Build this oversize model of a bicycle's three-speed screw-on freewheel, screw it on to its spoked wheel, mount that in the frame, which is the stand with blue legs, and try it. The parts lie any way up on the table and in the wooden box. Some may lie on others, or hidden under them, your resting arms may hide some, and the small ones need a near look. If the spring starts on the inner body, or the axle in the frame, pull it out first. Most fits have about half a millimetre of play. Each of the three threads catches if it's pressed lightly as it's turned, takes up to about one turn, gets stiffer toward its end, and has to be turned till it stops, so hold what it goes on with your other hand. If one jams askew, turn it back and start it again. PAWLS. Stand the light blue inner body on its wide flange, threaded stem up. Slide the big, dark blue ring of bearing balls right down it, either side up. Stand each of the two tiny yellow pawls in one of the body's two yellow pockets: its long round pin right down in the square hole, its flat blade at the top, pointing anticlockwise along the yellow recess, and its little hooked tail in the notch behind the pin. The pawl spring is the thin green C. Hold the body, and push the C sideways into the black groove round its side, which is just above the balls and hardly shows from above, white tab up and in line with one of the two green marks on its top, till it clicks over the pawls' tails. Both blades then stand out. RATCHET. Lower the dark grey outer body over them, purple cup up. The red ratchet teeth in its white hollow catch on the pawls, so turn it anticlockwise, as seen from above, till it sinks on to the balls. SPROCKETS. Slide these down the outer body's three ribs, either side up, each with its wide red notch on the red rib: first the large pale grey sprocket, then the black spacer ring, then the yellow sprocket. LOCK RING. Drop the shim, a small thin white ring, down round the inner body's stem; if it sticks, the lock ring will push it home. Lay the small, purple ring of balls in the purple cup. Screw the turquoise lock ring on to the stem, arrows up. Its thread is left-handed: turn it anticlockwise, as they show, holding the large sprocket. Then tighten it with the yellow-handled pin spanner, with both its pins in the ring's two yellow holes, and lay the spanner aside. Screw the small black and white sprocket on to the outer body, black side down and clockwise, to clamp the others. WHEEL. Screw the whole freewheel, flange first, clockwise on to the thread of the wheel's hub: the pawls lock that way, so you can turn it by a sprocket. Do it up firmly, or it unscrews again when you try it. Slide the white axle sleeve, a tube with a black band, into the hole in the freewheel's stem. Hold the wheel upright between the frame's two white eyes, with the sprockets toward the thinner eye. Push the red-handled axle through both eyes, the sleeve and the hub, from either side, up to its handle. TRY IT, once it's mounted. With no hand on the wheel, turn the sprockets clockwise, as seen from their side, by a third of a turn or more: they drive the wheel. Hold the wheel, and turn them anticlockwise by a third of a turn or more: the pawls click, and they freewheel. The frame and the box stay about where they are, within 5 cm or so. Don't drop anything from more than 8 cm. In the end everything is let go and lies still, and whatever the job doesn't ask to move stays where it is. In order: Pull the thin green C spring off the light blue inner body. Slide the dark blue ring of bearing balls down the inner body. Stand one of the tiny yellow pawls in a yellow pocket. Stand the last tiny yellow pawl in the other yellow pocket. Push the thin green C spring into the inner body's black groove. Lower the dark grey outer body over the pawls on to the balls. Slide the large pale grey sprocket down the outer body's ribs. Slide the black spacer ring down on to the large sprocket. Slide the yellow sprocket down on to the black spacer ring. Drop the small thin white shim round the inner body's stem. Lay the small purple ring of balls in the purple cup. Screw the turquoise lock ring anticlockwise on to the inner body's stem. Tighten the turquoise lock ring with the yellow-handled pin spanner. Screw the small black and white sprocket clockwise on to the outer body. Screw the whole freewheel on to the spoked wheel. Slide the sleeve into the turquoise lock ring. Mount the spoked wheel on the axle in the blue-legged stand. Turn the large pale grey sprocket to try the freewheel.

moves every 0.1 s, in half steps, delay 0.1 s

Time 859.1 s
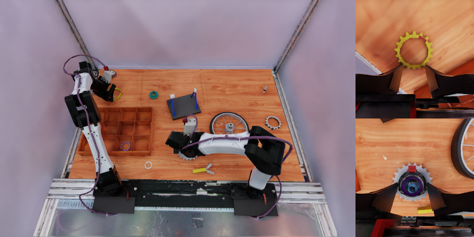C559 R510727345501578562600499500087 L396732425530588537580498440068

R501496504
R501456504 L498460501
R501418504 L500420500
R519394505 L517400487500496500490
R538382506505498504500 L540408464497490500490
R574412504503496500500 L564446436490484497490
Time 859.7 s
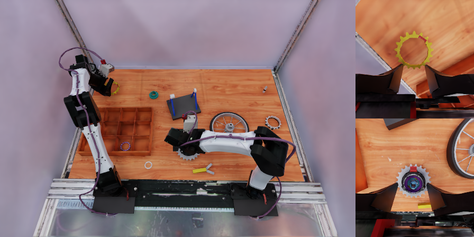C559 R510718345499578563600501501087 L396721427528586542581502441068

R595444505501494494500 L582468429490480497490
R605474505497492490500 L586482439496478498490
R580496499496490488500 L560494467500482500490
R573496497495488491500 L552498473503478500490
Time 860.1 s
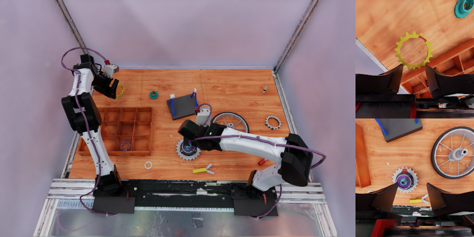C559 R522707347497576565600503501087 L408714415526589538585497447068

R573492497495488494500 L548498473504476502490
R586488500496488495500 L563502457501474502490
R565486503498490497500 L552494470504480502490
R564488498498488497500 L556490475507480502490
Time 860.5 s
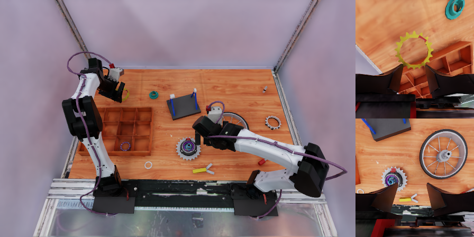C559 R534706347497577564600501503087 L417713408522589539589497455068

R566494497496486495500 L554494471506476501490
R583496497495486494500 L563502457503472500490
R564492498496488495500 L553502467503478500490
R560490496496484495500 L554500469504478502490
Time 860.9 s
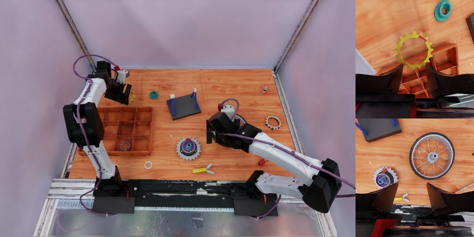C559 R546703348496576564600501505087 L426711402518589542593498463068

R562494495495482494500 L551500468504474502490
R578496496494482495500 L560506454501472502490
R561494494495484496500 L550506464501478502490
R555494493496480498500 L552504465503476500490
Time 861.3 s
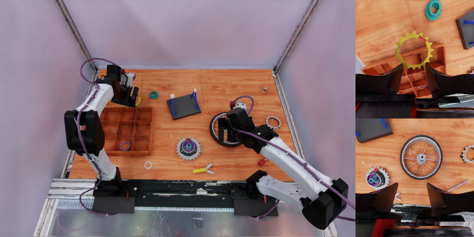C559 R558701349496576565600500506087 L436709395514589544596499472068

R555496493495478496500 L549506465501472502490
R572496498493480498500 L559512452501470502490
R552494498496480498500 L549510462501476502490
R516498495496478501500 L549510462501476502490
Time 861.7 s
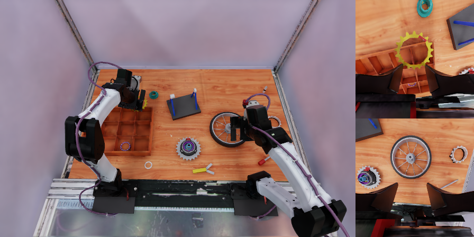C559 R570699349496577564600499507087 L445708389510588545598499480068

R488496497498476501500 L546510462501472502490
R482494499500482503500 L556514452500468503490
R487494503502490503500 L546514457500476503490
R490492503502494503500 L544514456498474504490
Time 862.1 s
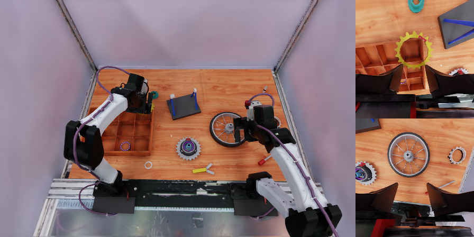C559 R572700348492578562599499514087 L456707383507588547599498488068

R491492505502494503500 L538518451496470505490
R492494503 L548522441495466506490
R494494505 L539522445495474506490
R496494505 L535522448495472506490
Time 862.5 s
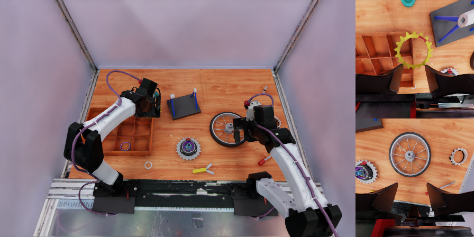C559 R571700348490578561599499517087 L466706377504587548600497497068

R498494504 L533520447496468508490
R499494506 L542520440497466510490
R501494504 L536518452497474510490
R501494504 L536516458499472508490
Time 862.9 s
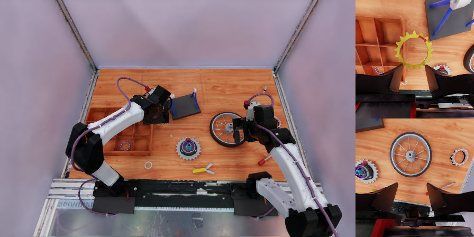C559 R570700348489578561599500517087 L475707368500588548600497506068

R501494504 L535518463497468510490
R501496504 L546524455499466511490
L537526459497474512490
L533526457497472512490
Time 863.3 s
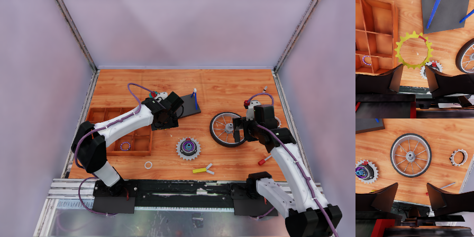C559 R570699348489578562599500517087 L484706361496588547599495516068

L531524458498468514490
L543522454501468514490
L534524459501476514490
L527526456499474516490
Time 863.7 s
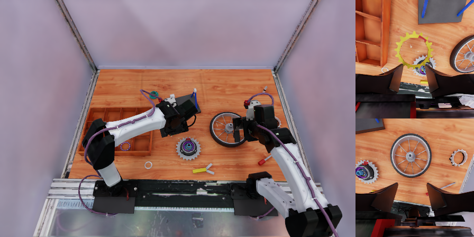C559 R570699348489578562599500517087 L494707354492589545596495526068

L526526458499470516490
L539526455502468516490
L528528461502476516490
L521530459502476519490
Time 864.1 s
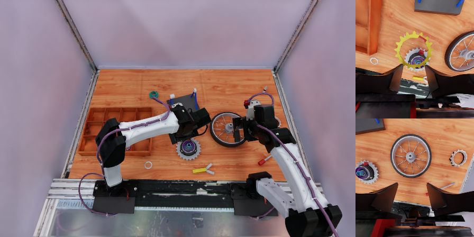C559 R570699349489578562598500517087 L504708347489589543593494536068

L512528466502476519490
L517528469502478519490
L514530469502482519490
L502530473502484519490
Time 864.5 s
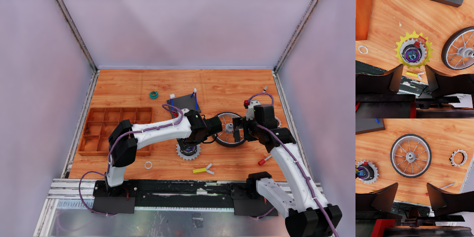C559 R570699349489578562598500517087 L512709342485590542589494545068

L489534483502488519490
L481538489502492519490
L478542494502494519490
L479546496502496519490
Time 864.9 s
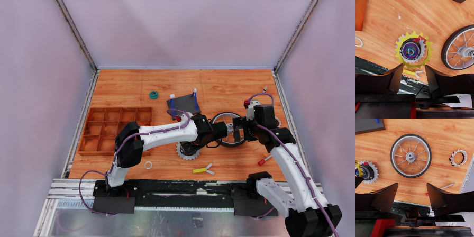C559 R570699349489578562598500517087 L515710339483590541586494550068

L481548495502498519490
L481552495500500520490
L481552495500500520490
L481548495502500519490
